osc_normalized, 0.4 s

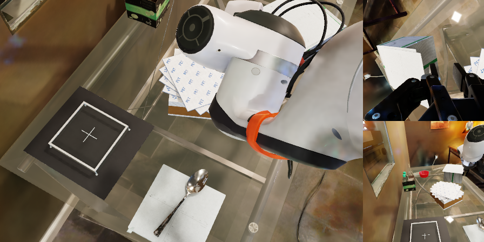R 591 -40 222, 38 -57 -73, -26 69 -68, 28. Camera 151 201 801, 45 -6 -89, -3 -100 6

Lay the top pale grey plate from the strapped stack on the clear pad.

[0.389, 0.003, -0.199, -0.451, -0.101, 0.073, 0.37]
